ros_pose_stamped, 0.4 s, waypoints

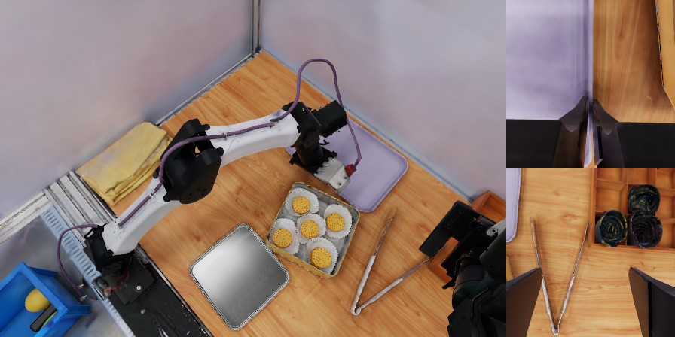R 468 -196 273, 82 -7 -57, 5 -98 19, 86. L 518 138 20, 16 -36 -92, -98 -1 -17, 5. Camera 156 2 764, 31 30 -90, 71 -71 0
right_pose: {position: {x: 0.4682, y: -0.1960, z: 0.2735}, orientation: {x: 0.883, y: 0.067, z: 0.459, w: 0.072}}
right_gripper: {position: 0.0862}
left_pose: {position: {x: 0.5182, y: 0.1377, z: 0.0202}, orientation: {x: 0.683, y: -0.701, z: 0.192, w: 0.070}}
left_gripper: {position: 0.0049}

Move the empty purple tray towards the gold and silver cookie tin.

right_pose: {position: {x: 0.4683, y: -0.1961, z: 0.2735}, orientation: {x: 0.883, y: 0.066, z: 0.459, w: 0.073}}
left_pose: {position: {x: 0.5145, y: 0.1389, z: 0.0184}, orientation: {x: 0.687, y: -0.698, z: 0.186, w: 0.074}}
left_gripper: {position: 0.0357}
